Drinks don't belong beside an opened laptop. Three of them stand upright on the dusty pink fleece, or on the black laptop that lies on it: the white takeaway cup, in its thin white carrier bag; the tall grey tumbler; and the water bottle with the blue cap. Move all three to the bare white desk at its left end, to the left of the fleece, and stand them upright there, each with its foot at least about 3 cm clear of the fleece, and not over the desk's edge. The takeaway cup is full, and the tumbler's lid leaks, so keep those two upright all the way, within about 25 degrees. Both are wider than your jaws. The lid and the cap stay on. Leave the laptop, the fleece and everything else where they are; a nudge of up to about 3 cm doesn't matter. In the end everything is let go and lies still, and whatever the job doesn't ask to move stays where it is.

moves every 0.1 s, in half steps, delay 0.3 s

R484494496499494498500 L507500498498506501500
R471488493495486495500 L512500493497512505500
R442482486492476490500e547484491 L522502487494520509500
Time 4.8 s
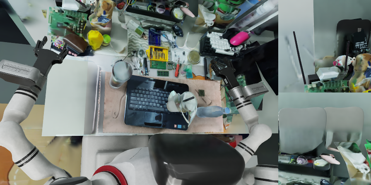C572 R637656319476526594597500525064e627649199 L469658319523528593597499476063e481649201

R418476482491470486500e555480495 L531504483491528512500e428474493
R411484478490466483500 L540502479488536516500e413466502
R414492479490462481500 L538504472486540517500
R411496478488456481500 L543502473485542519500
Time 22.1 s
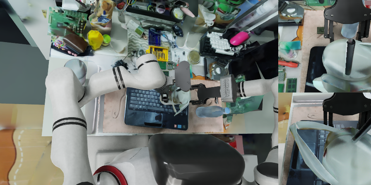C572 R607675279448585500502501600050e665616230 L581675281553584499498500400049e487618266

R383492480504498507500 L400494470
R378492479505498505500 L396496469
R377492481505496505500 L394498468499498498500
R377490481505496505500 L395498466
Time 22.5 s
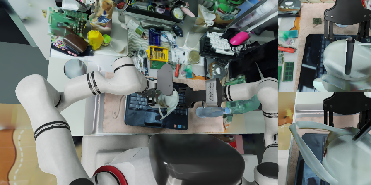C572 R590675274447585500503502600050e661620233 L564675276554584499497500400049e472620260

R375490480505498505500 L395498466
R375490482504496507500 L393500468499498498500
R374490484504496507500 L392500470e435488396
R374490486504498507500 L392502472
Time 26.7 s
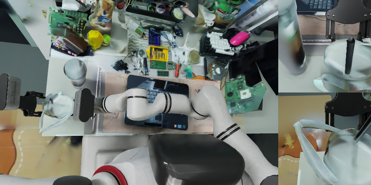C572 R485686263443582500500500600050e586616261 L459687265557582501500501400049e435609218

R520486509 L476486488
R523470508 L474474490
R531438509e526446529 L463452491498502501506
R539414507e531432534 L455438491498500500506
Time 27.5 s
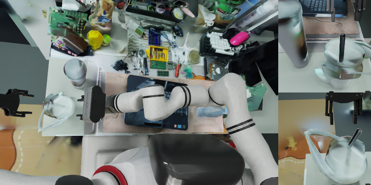C572 R493670262442581499499501600050e595604270 L448676264558582501500502400055e434602225

R640490534501508496505 L491480494
R639490531501506496505 L498492493
R639492529501506496506e633510460 L498498489
R640494525501506496500e631510443 L500498490
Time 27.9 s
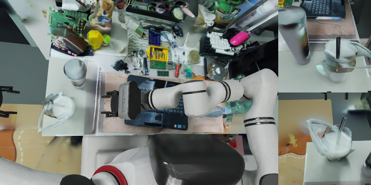C572 R516660264441581500500500600050e617599272 L441667265557582501500501400061e436594235

R642496518499506498505 L500498490
R643496514499508498500 L498498489
R642498509499510496500 L499498494
R642500501499508496500
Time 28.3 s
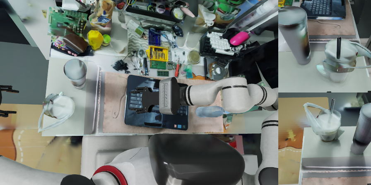C572 R542656268441581501500499600057e643599264 L441666265557582501500501400062e436594236

R643502495497512497500
R644502490495518497500
R643502485496520499500e549492357
R642502483496520499500e529498361
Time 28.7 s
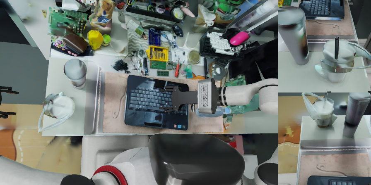C572 R569653270440580504504498600059e664596242 L441666264557582500500500400062e436594236

R640506474492520500500
R637504469494518501500
R636504467494518501500
R632502466493518502500
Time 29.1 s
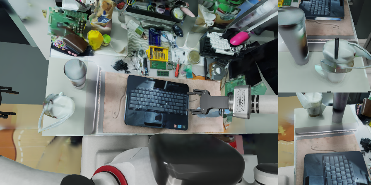C572 R597651268439579512515497599059e674594215 L441666264557582500500500400062e436594236

R630500465495516503500
R628500465495516503500
R625500466495516503500
R625500468495516503500
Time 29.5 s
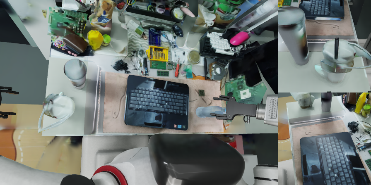C572 R624650264440578518526497597059e673592197 L441666264557582500500500400062e436594236

R615506474495510503500
R603512482496506501500e511502550
R571508488
R544506490
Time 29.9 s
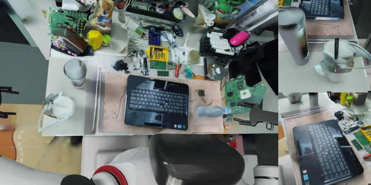C572 R651650260441577525536498593059e673591195 L441666264557582500500500400062e436594236

R520502493
R504502493
R498500491
R498502489
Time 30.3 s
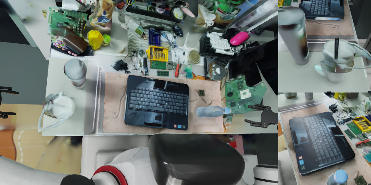C572 R665652259441577526538498592059e674592202 L441666264557582500500500400062e436594236

R498502489
R498502489
R499502494
R501500496
hold
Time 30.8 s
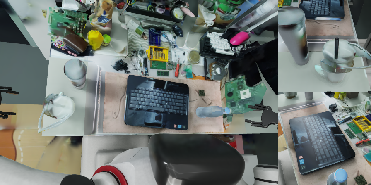C572 R665652258441577525538499593059e674591203 L441666264557582500500500400062e436594236

hold
hold
hold
R491512504
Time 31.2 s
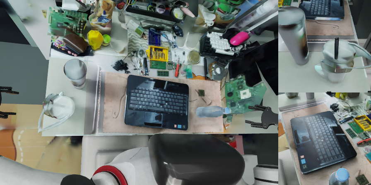C572 R665652258441577524538500593059e674592203 L441666264557582500500500400062e436594236

R482524506
R469540511
R461552517
R464548514
R471538509
R475532508
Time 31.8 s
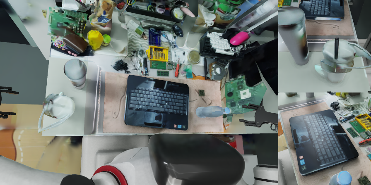C572 R660658260441577524538500593059e674595201 L441666264557582500500500400062e436594236

R477530509
R480526507
R482522508
R489514503500500502460
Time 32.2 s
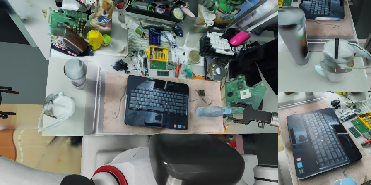C572 R655665262441577524537499593059e673600199 L441666264557582500500500400062e436594236

R496504501500500502460
R498500501500502500460
R498500501500500500470
R498500500500500500470
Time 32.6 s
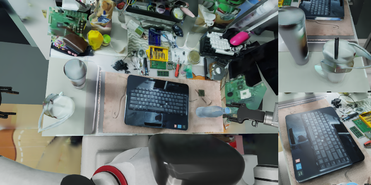C572 R652669263441577524537500593039e672603199 L441666264557582500500500400062e436594236

R500500500500500500470
R500484500
R500468500
R500456502
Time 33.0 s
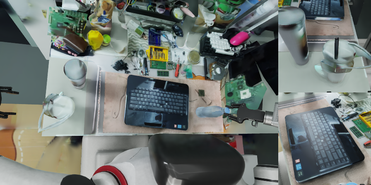C572 R652669263441577524538500593031e672603199 L441666264557582500500500400062e436594236

R500454500
R498456500
R498460500
R500478500
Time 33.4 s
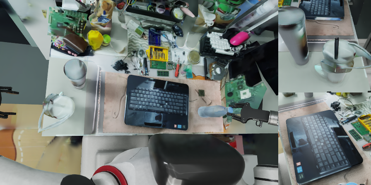C572 R652663263441577524538500592031e673600199 L441666264557582500500500400062e436594236

R500492500
hold
hold
R481498504500496500490
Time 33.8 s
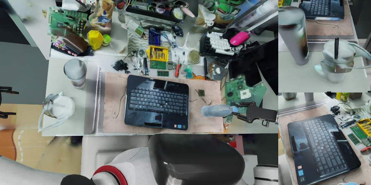C572 R652657263441577524538500593031e673596198 L441666264557582500500500400062e436594236

R461498507500494500490
R428496518502488500490
R402496524501482502490
R380494527501478502490
R374494529502476500490
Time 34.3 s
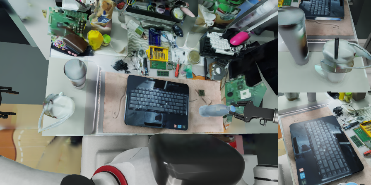C572 R646657264440577522535500594031e673597199 L441666264557582500500500400062e436594236

R371494531504474499490
R371494533504476501490
R368492528502476500490
R367492523502474500490
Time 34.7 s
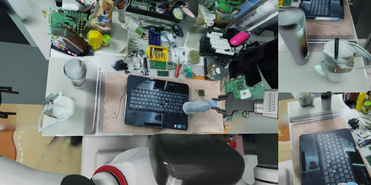C572 R622656269437577512521501598031e673599207 L441666264557582500500500400062e436594236

R366494517504474501490e466530609
R364496510504474501490e453532610
R361496497504476501490
R362498491504480501490
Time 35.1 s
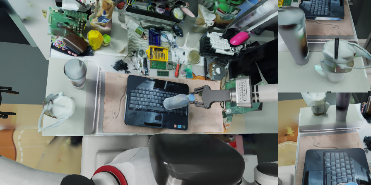C572 R595656274436577502505502600031e670603226 L441666264557582500500500400062e436594236

R364500484503484503490
R363500477503488503490
R366502468503490503490
R367502462503490503490
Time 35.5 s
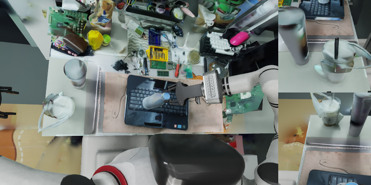C572 R568656273437577493491502600031e659607247 L441666264557582500500500400062e436594236

R369504454503490503490
R370504450503490503490
R371506444501490502490e378518538
R371506446501492502490e373518525
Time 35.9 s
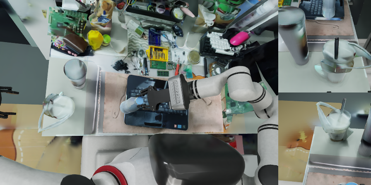C572 R541658267437577491487501599031e641610261 L441666264557582500500500400062e436594236

R376508443502492500490
R380506444502490500490
R402512454500492502490
R423520461500494502490
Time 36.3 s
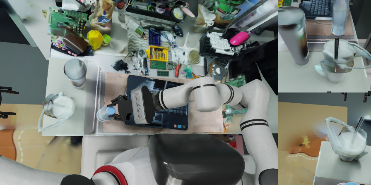C572 R515660257437577489483500598031e618612268 L441666264557582500500500400062e436594236

R460534478
R482540489
R496534499
R496520499e505492505
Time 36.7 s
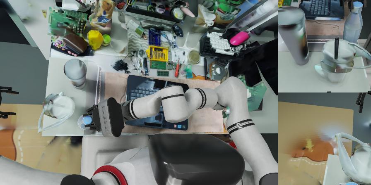C572 R497664249438577486478500598031e600613268 L441666264557582500500500400062e436594236

R496508499e504486507
R503504505
R503504505
R503504503
